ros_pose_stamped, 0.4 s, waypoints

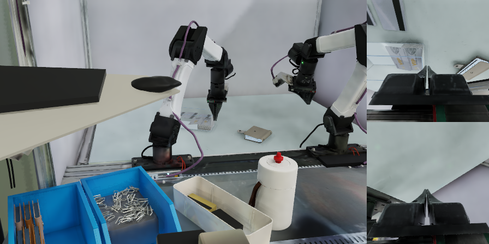R 240 -301 124, 38 -4 -92, 87 -33 37, 0. L 309 56 52, 15 -5 -99, -38 -93 -1, 0. Camera -1033 393 534, 93 -14 -35, -15 -99 0
right_pose: {position: {x: 0.2397, y: -0.3005, z: 0.1240}, orientation: {x: 0.802, y: 0.564, z: 0.147, w: 0.130}}
right_gripper: {position: 0.0000}
left_pose: {position: {x: 0.3087, y: 0.0560, z: 0.0515}, orientation: {x: 0.978, y: -0.193, z: 0.078, w: 0.012}}
left_gripper: {position: 0.0000}

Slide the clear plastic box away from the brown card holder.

right_pose: {position: {x: 0.2397, y: -0.3004, z: 0.1242}, orientation: {x: 0.802, y: 0.564, z: 0.147, w: 0.130}}
left_pose: {position: {x: 0.3115, y: 0.0626, z: 0.0585}, orientation: {x: 0.974, y: -0.205, z: 0.093, w: 0.019}}
